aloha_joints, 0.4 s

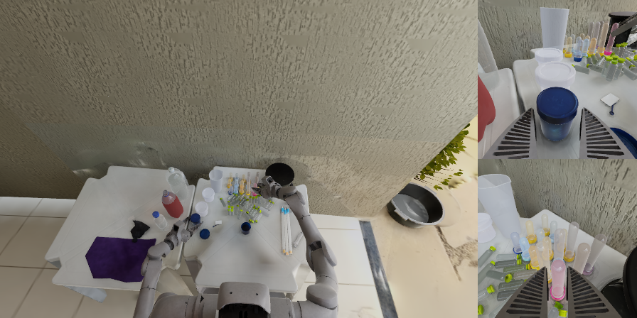R joints -13 -24 -32 -74 16 -43 33, 727 -55 94, 55 53 -64, 70 -71 0, 31. L joints 77 27 -17 -109 -15 23 -34, 510 306 34, 78 -37 -50, -43 -90 0, 76. Camera -72 -3 1317, 64 4 -76, 4 -100 -2
[1.349, 0.468, -0.299, -1.899, -0.260, 0.399, -0.594, 0.63, -0.222, -0.416, -0.561, -1.300, 0.280, -0.756, 0.575, 0.26]

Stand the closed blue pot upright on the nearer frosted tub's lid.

[1.339, 0.464, -0.291, -1.888, -0.254, 0.394, -0.587, 0.64, -0.222, -0.416, -0.562, -1.300, 0.280, -0.756, 0.574, 0.28]
